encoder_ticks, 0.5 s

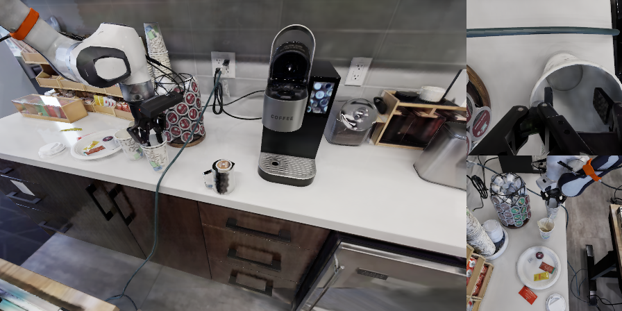R joints -17 13 0 -130 0 143 -97, 515 -154 108, 0 0 -100, -98 18 0, 49. Camera 68 -581 473, 76 24 -60, 29 -96 -1
1857,2191,2050,571,2048,3679,949,49

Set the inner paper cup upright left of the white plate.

1856,2064,2050,622,2049,3499,946,49
